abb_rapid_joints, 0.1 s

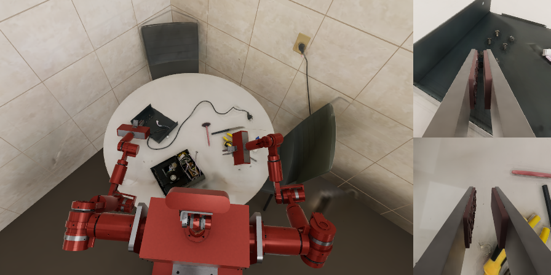R joints 144 -89 -103 -73 42 102 -76, 470 -103 89, 20 53 -82, 94 13 31, 14. L joints -106 -89 98 -86 2 44 -6, 666 407 27, 85 -6 -52, -7 -100 1, 5. Camera -119 -17 1225, 51 2 -86, 7 -100 3
T_ROB_R: MoveAbsJ [143.7,-88.8,-103.5,-73.0,42.2,101.7,-75.7], vmax, fine, tool0;
T_ROB_R: g_MoveTo 14.1;
T_ROB_L: MoveAbsJ [-106.0,-89.4,97.7,-86.3,2.4,44.0,-6.4], vmax, fine, tool0;
T_ROB_L: g_MoveTo 4.5;

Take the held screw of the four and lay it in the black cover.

T_ROB_R: g_MoveTo 14.6;
T_ROB_L: MoveAbsJ [-105.9,-89.6,97.6,-85.6,2.6,43.2,-6.5], vmax, fine, tool0;
T_ROB_L: g_MoveTo 0.0;
